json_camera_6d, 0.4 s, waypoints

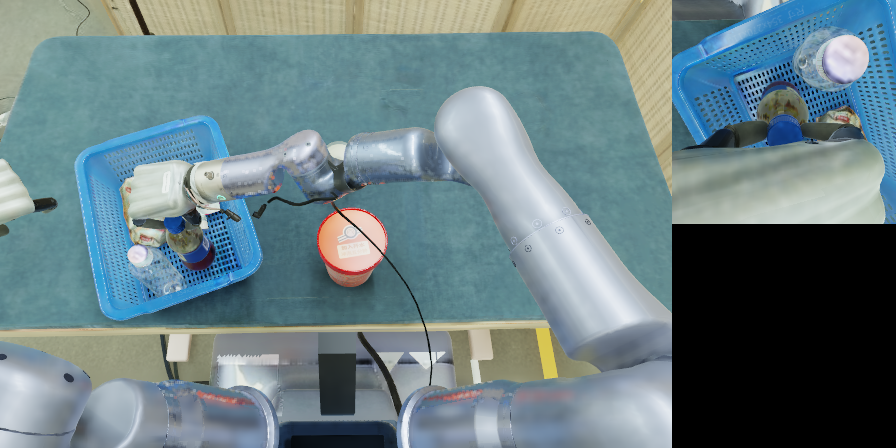R -258 1 761, -1 51 86, -100 0 -1, 29, tips -1 99 114, -14 125 142, -21 84 90, -36 87 74, -51 84 64. L -467 -7 706, -6 37 93, 85 -47 24, 51, tips 11 89 125, 30 132 147, 29 83 90, 42 89 75, 56 85 62. Camera 841, 1 -43 -90
{"right": {"position": [-0.258, 0.001, 0.761], "rotation": [0.001, 0.859, -0.513, -1.000, -0.003, -0.009], "gripper": 0.029, "thumb": [-0.001, 0.099, 0.114], "index": [-0.014, 0.125, 0.142], "middle": [-0.021, 0.084, 0.090], "ring": [-0.036, 0.087, 0.074], "little": [-0.051, 0.084, 0.064]}, "left": {"position": [-0.467, -0.007, 0.706], "rotation": [-0.524, -0.804, 0.283, 0.850, -0.470, 0.239], "gripper": 0.051, "thumb": [0.011, 0.089, 0.125], "index": [0.030, 0.132, 0.147], "middle": [0.029, 0.083, 0.090], "ring": [0.042, 0.089, 0.075], "little": [0.056, 0.085, 0.062]}}

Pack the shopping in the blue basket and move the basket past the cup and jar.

{"right": {"position": [-0.258, 0.003, 0.764], "rotation": [0.009, 0.861, -0.508, -1.000, 0.005, -0.010], "gripper": 0.056, "thumb": [-0.002, 0.095, 0.121], "index": [-0.014, 0.134, 0.143], "middle": [-0.021, 0.084, 0.090], "ring": [-0.036, 0.087, 0.074], "little": [-0.051, 0.084, 0.064]}, "left": {"position": [-0.467, -0.007, 0.706], "rotation": [-0.524, -0.803, 0.284, 0.850, -0.470, 0.239], "gripper": 0.058, "thumb": [0.011, 0.089, 0.125], "index": [0.030, 0.131, 0.147], "middle": [0.029, 0.083, 0.090], "ring": [0.042, 0.089, 0.075], "little": [0.056, 0.085, 0.062]}}
